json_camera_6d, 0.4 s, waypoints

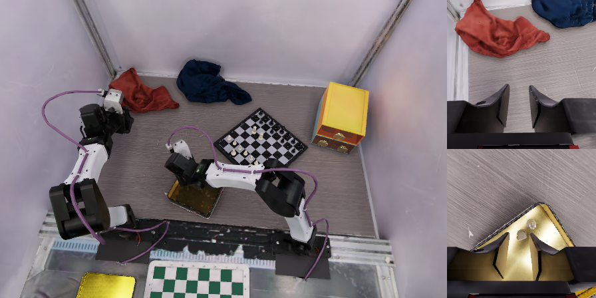R -139 99 1022, -34 -11 93, 86 -44 26, 34. L -359 -116 1009, 20 -57 80, 97 21 -10, 32. Camera 991, 1 -49 -87
{"right": {"position": [-0.139, 0.099, 1.022], "rotation": [-0.378, -0.893, -0.244, 0.863, -0.435, 0.258], "gripper": 0.034}, "left": {"position": [-0.359, -0.116, 1.009], "rotation": [0.109, -0.795, -0.597, 0.974, 0.206, -0.096], "gripper": 0.032}}

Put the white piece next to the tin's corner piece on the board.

{"right": {"position": [-0.135, 0.108, 1.033], "rotation": [-0.388, -0.891, -0.235, 0.861, -0.441, 0.253], "gripper": 0.034}, "left": {"position": [-0.359, -0.116, 1.009], "rotation": [0.110, -0.794, -0.598, 0.974, 0.207, -0.096], "gripper": 0.032}}
